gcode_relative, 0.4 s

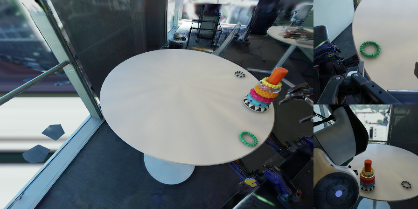R 304 -61 113, 29 77 -57, 94 -34 1, 81. Camera 279 494 462, 60 -34 -72, -50 -87 0

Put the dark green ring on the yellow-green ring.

G91 G1 X6.6 Y58.9 Z-40.1 A0.0 B0.0 C0.0 S80.8
